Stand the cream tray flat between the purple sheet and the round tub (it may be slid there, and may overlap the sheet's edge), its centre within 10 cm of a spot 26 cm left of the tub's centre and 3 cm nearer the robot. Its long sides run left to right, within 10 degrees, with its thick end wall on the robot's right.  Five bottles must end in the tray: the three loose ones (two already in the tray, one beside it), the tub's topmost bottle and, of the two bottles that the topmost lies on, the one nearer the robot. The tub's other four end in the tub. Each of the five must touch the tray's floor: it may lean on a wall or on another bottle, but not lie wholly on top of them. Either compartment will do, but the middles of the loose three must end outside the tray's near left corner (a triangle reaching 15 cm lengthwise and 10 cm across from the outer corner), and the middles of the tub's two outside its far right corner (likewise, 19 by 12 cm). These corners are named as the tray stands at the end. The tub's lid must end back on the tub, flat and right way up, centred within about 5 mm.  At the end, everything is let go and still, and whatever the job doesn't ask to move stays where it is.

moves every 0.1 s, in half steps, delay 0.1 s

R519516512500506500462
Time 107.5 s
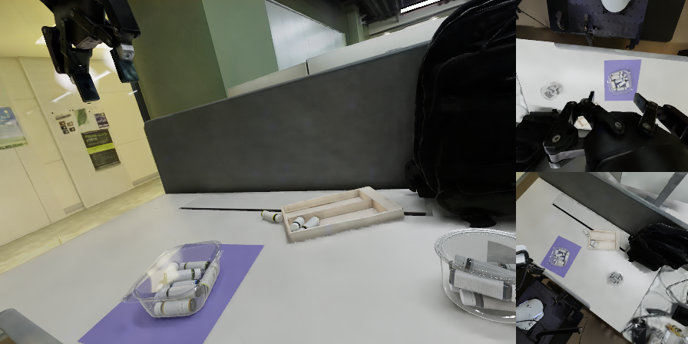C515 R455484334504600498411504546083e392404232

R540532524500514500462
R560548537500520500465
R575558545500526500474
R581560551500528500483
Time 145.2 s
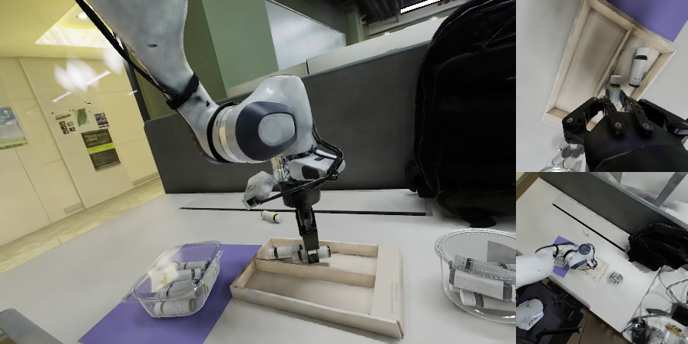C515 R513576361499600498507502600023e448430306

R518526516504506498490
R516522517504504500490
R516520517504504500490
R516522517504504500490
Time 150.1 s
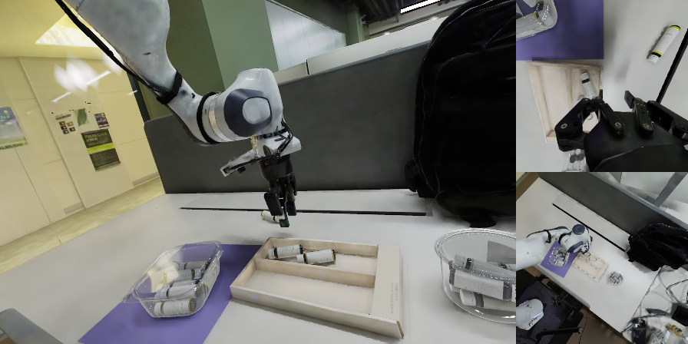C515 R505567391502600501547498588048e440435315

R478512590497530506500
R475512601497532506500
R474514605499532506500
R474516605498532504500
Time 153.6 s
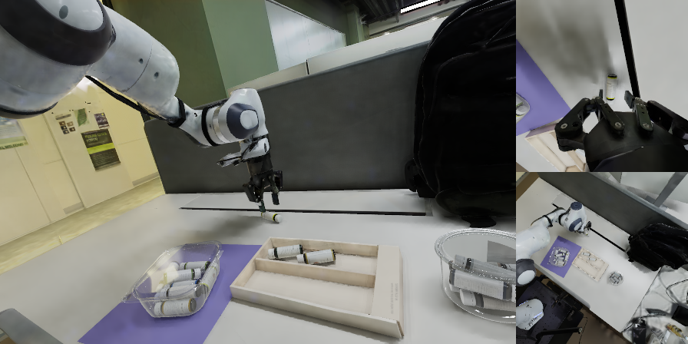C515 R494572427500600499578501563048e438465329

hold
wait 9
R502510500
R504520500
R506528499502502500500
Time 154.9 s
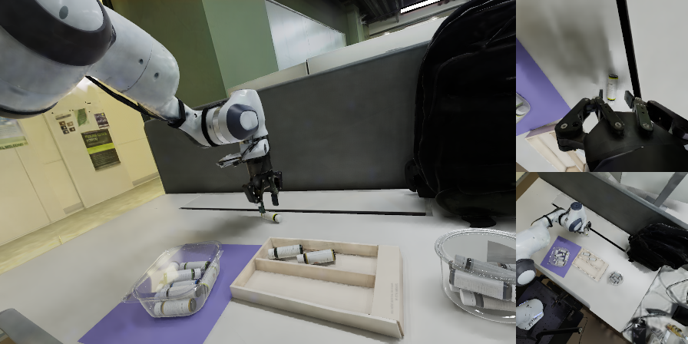C515 R494573426499600499578501563048e438465329

R508530501
R509532505
R507532509
R507534509
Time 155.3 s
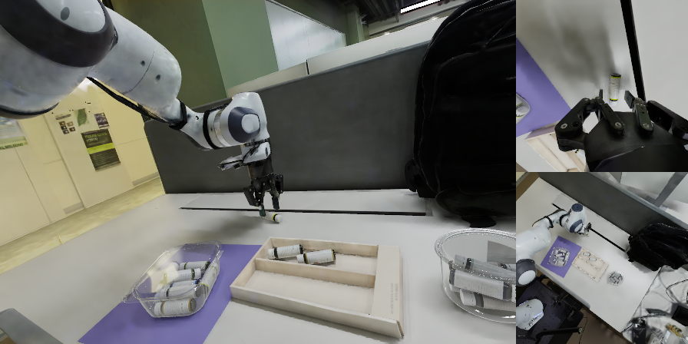C515 R494575425498600498578503562048e438465329

R507534511
R507534511
R509528511
R509522513
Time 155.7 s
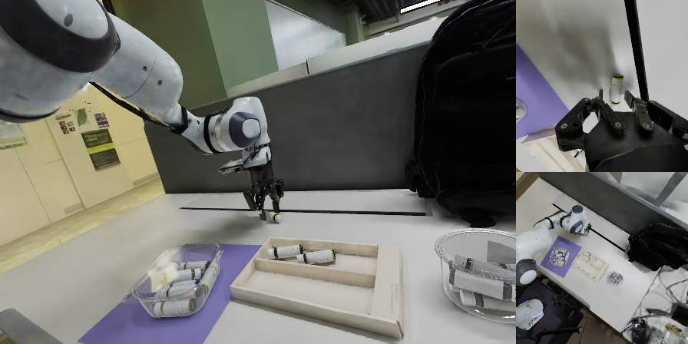C515 R493578424498600498578503562048e438467329

R509516513
R509514515
R509512515
R509512515
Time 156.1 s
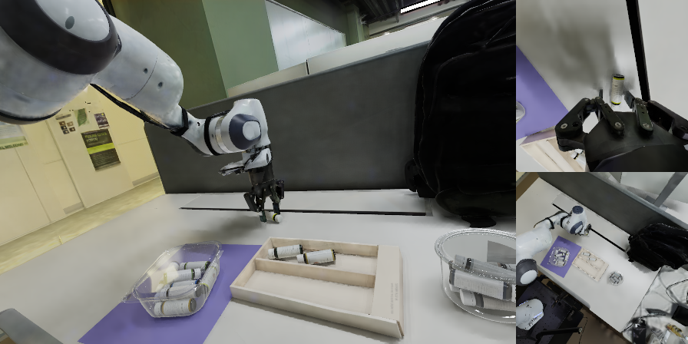C515 R494579424498600498578503562048e438467330

R507512513
R507510511
R505506510
R505502506
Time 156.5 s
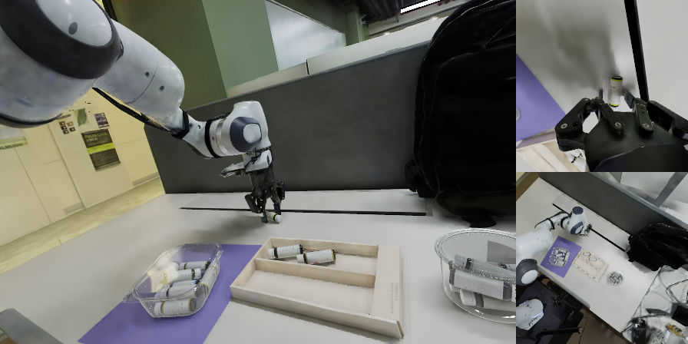C515 R494580425499600500578501562048e439469330

R502498504
hold
hold
hold
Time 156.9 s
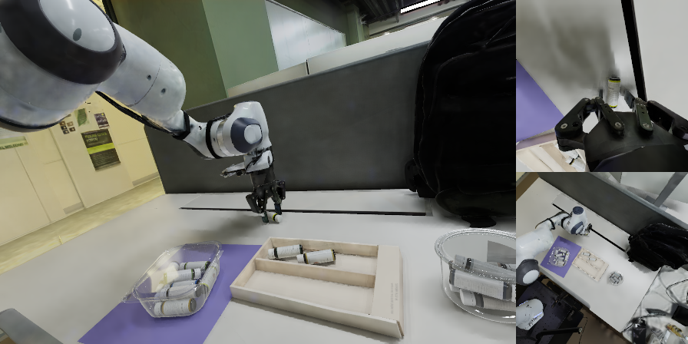C515 R495581426499600501578500563048e439470330

R498500496
R498500496
R498500496
R498500496
R498500496
R498500496
R498500496
R498500496
R498500496
R498500496
R498500496
R500500496
hold
R500498498498500498460
R500498498500500498460
R500498498500500498460
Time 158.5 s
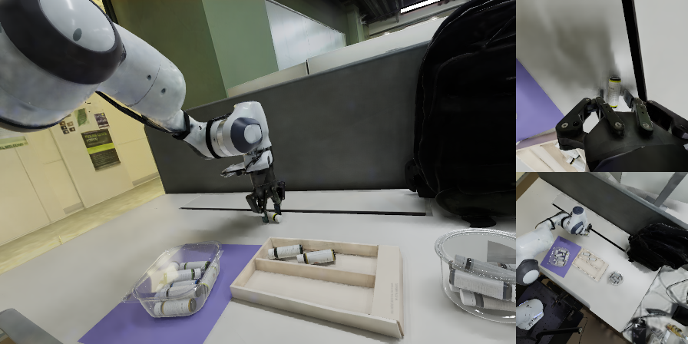C515 R495581426499600500578501563041e439470330

R500498498500500498463
R502498498500500498472
R502498498500500498477
R502498498500500500477
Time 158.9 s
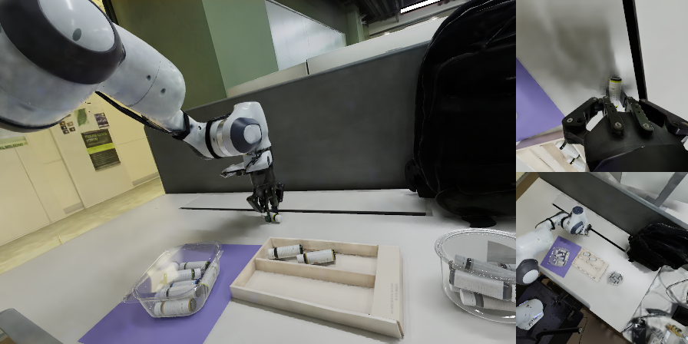C515 R494581426499600500578501563023e439470330

R502498500500502500477
hold
hold
hold
hold
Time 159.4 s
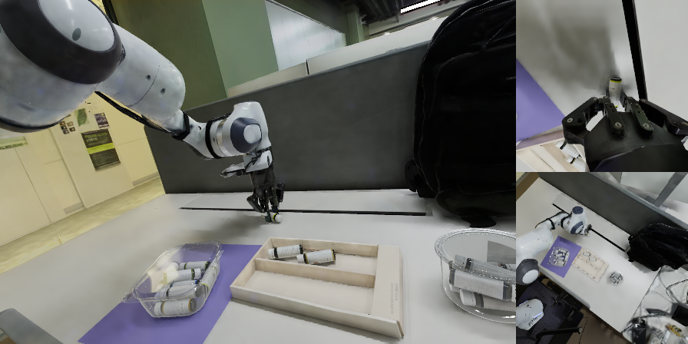C515 R495581426500600500578500562023e439469330

R498478496
R495456490
R500426476500498500490
R502402460
R508420435
R512446413500492500490
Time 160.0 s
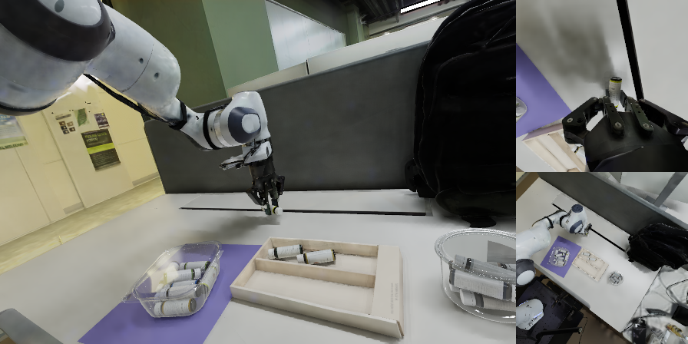C515 R496572424500600500579500561023e438462329

R514476396500490500490
R507494419500490500490
R505500419502492502490
R507496421502492502490
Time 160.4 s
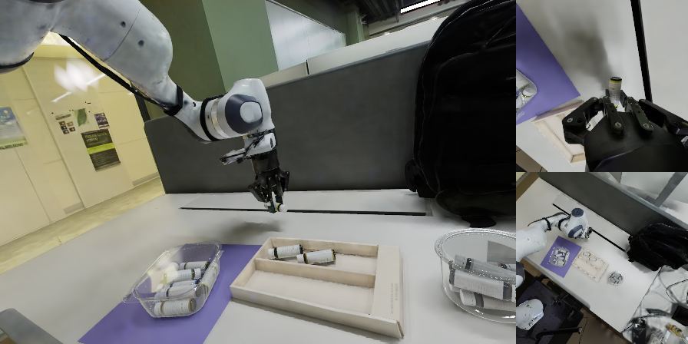C515 R499568411500600498579501561023e437449325

R514494412504490502490
R510490435504492502490
R512488433504492502490
R512488431506492501490
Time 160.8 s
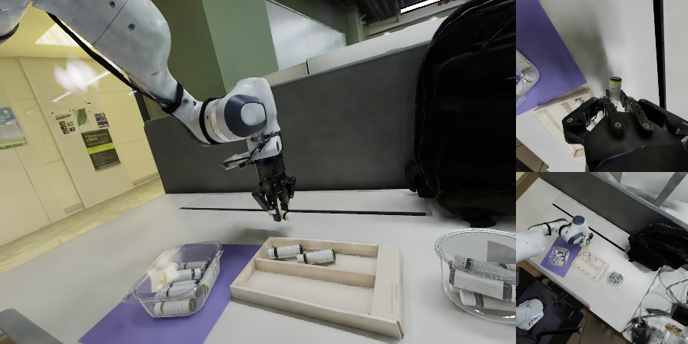C515 R502569399500600497579502562023e437443321

R515488420506490499490
R511490441506492501490
R512488437506492501490
R514488434506492501490
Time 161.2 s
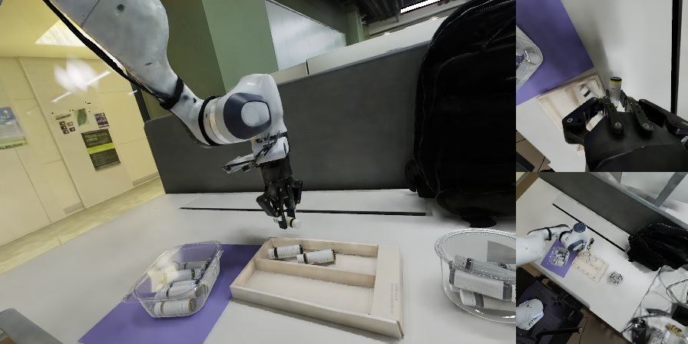C515 R505569388500600497578502562023e438437317

R519488424506492499490
R513488445506492499490
R515488442506492499490
R517488440506490499490
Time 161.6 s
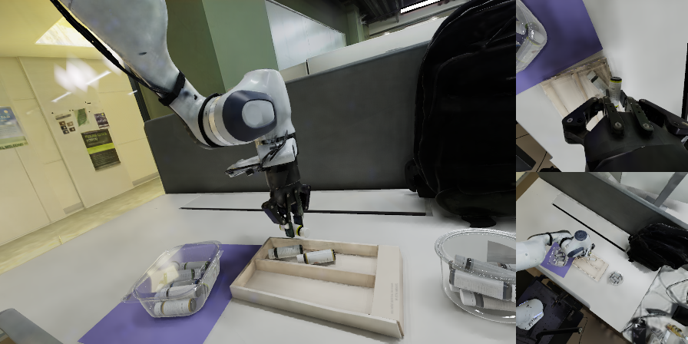C515 R507569376500600497578502563023e439432314

R521490428506490499490
R517490448506492499490
R519488444506492499490
R521488442506492499490
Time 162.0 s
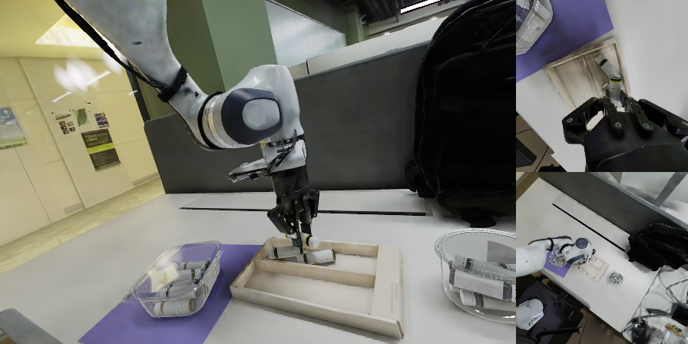C515 R510569365500600497577502563023e440429310

R524488430506490499490
R519488450506492499490
R521488446506492499490
R523488444508492499490
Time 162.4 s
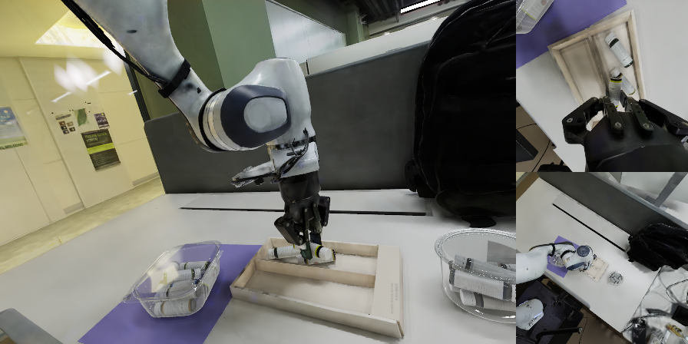C515 R512570354499600497577503564023e442426306

R526488431508490499490
R523488450506492497490
R525494447506492497490
R524498452506492497490
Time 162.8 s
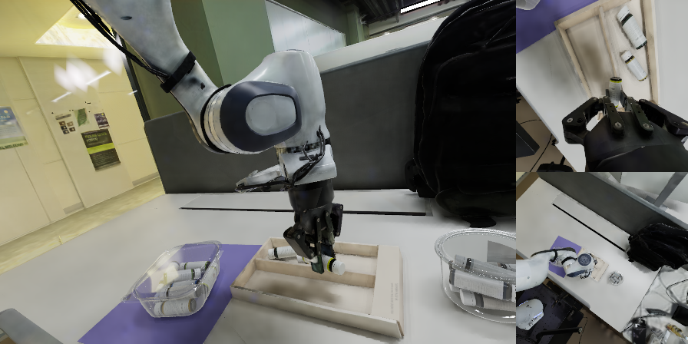C515 R515570343498600497577503564023e443423302

R522502456506490497490
R520514472506492497490
R517522490506492497490
R513528507506492497490
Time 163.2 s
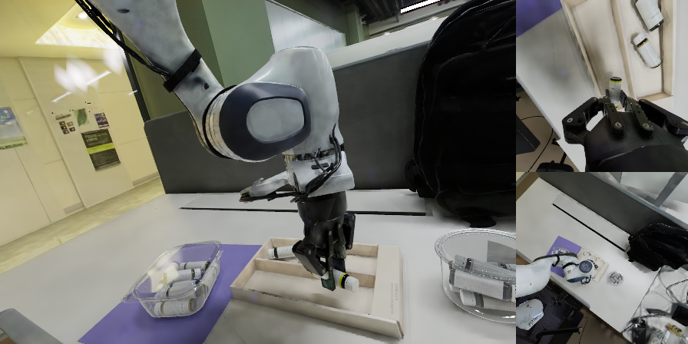C515 R517571334498600497576503565023e445423300

R513528515506492497490
R516530517506492497490
R518530518506492495490
R520530518506492495490
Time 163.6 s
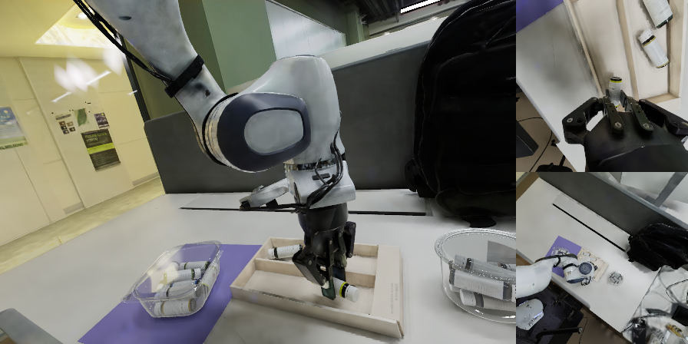C515 R516574333498600498576503565023e446423300

R520528518504494496490
R520528518504494498490
R520526520504494498490
R522522522506494497490
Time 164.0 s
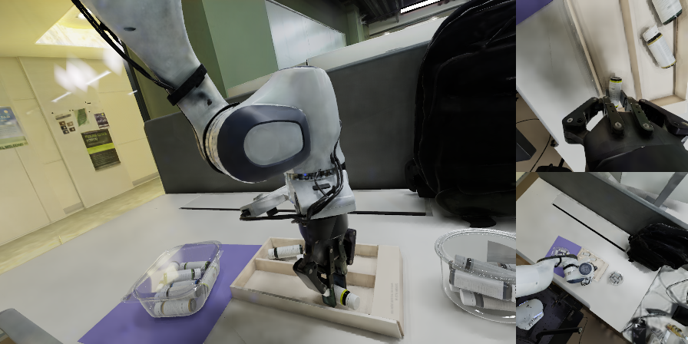C515 R515577333498600498576503565023e447425301

R524516524506492497490
R526512524506492497490
R526510524506492497490
R526508524506494497490
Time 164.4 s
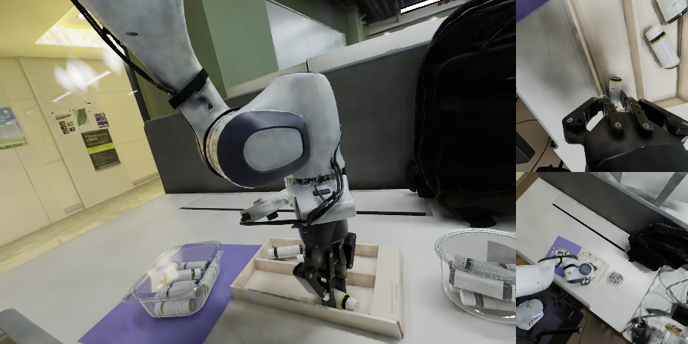C515 R515579333498600498576503565023e448426301

R526508524504494498490
R522508520504494498490
R515508515
R509508509
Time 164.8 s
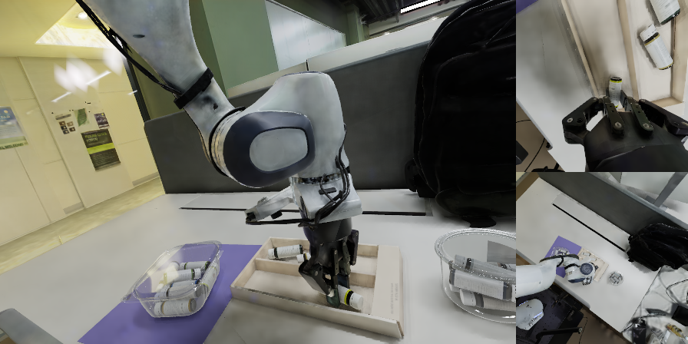C515 R518579335499600500574501567023e449427302

R502504504
hold
R498496500
R498496498
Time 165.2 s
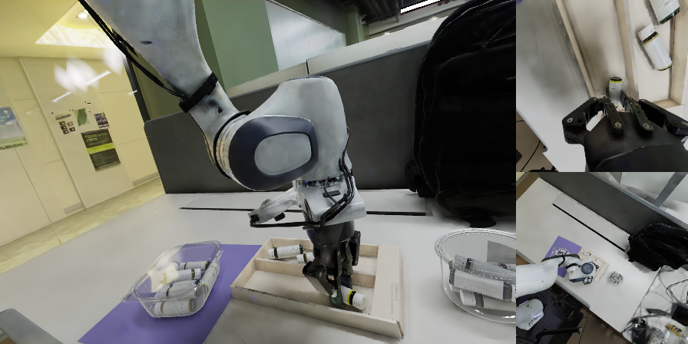C515 R519580336499600500574500568023e450428302

R498496498
R498496498
R498496498
R498496498
R498496498
R498496498
R498496498
R498496498
R498496498
R498496498
R498496498
R496496498
R496498496
R496498496
R496500496
hold
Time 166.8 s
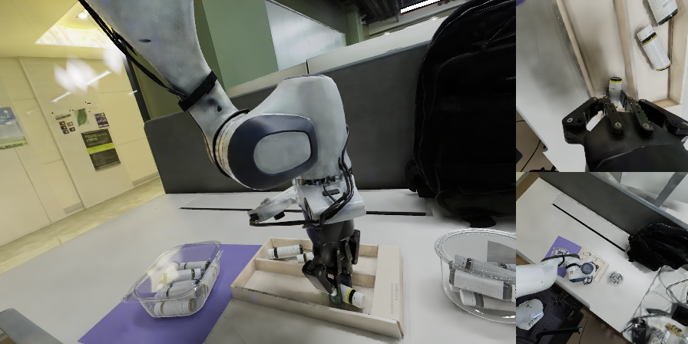C515 R519580336499600500574500567023e450428302

hold
hold
hold
hold
R500500500500500500514
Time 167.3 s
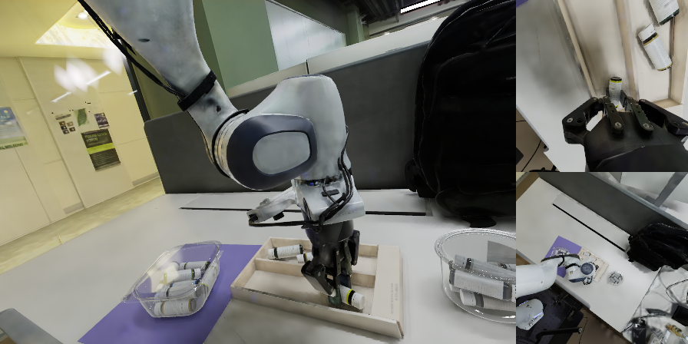C515 R518580336499600500574500567023e450428302

R500500500500500500513
R500500500500500500513
R500500500500500500507
hold
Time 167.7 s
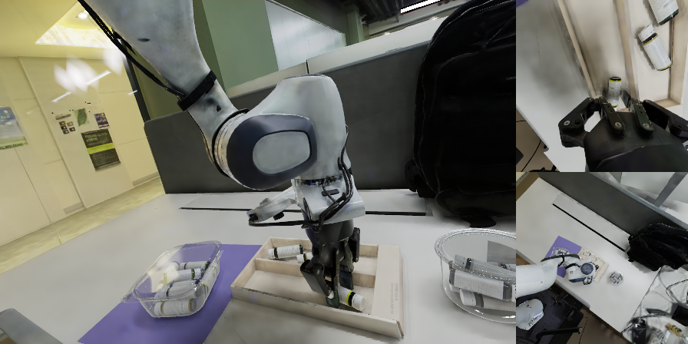C515 R518580336499600500574500567036e450428302

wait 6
R502480500496496500500
R502460500494492501500
R500444500486478501500
R498436498478464504500
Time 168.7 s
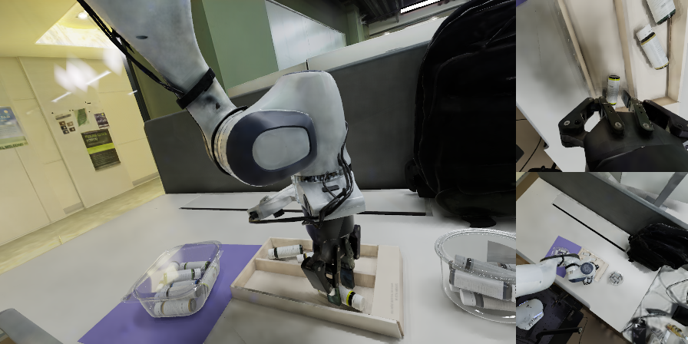C515 R519577336500600499572501569036e448426302

R504438500472456505477
R514444501470452505477
R530458501468450505480
R544468500466450505488
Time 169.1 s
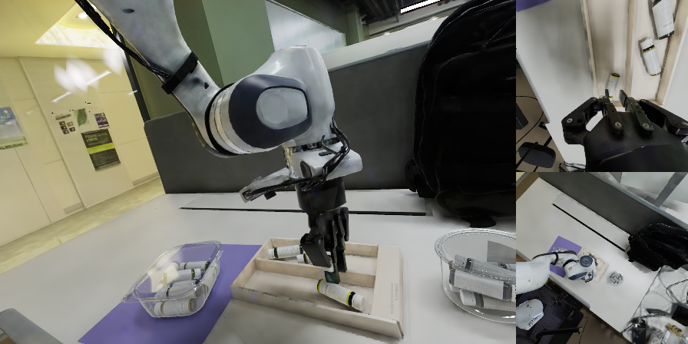C515 R519569336500599489558509581021e444423302

R558480501464448503500
R569490504464448503500
R577498507462448502500
R581504509462448502500
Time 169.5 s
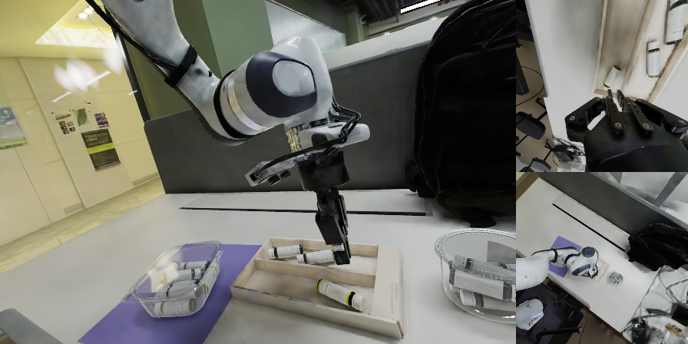C515 R523563337502597476536521591013e443425304

R583506508462448502500
R585504508462448502500
R585502508460448502500
R585500508460448500500
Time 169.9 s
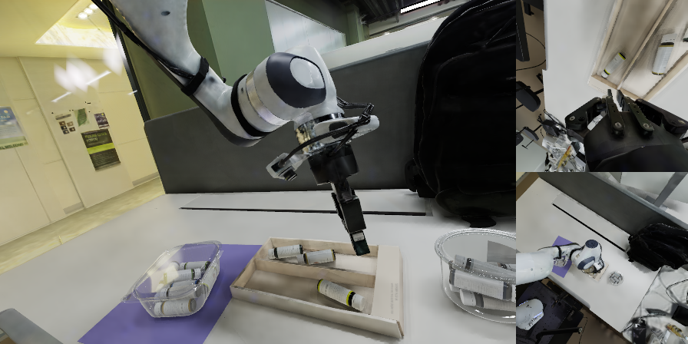C515 R532562339509593464513534593013e445431308

R585498510460448500500
R585498510462448500500
R585496510462448500500
R585494510462448500500
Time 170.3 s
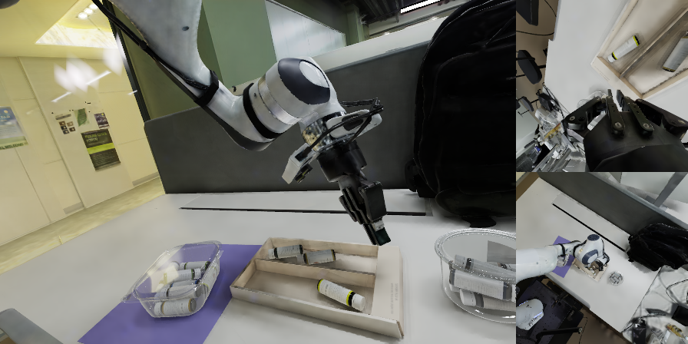C515 R541561340518587455490547587013e447437312

R585494510460448500500
R581494511462450500500
R565496508470462499500
R561498504472466497500
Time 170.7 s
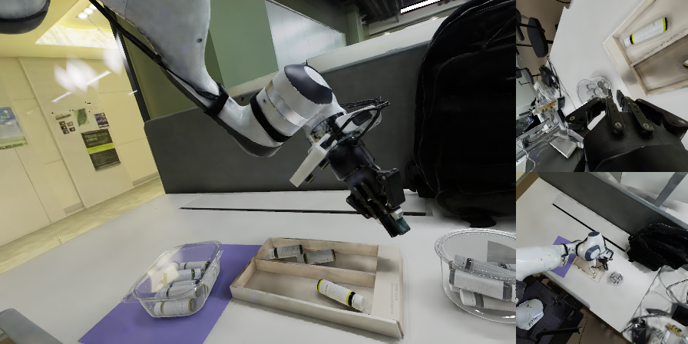C515 R550559342529581449469558575013e449442315

R556498501472468497500
R550500501476474496500
R544506496482482498500
R539508492486488497500
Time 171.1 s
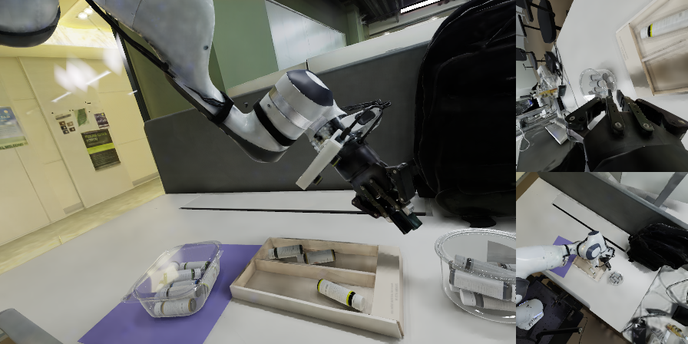C515 R554559342535577446459564565013e449445316

R539510488489492495500
R537512489489494495500
R537514489491494495500
R537514491494494497500
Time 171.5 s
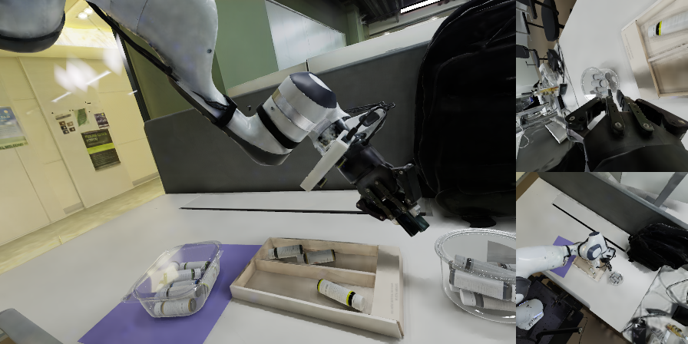C515 R556559340536575445458566563013e450446317

R535512493494494497500
R534510497494494497500
R532510501496494496500
R528510503495492494500
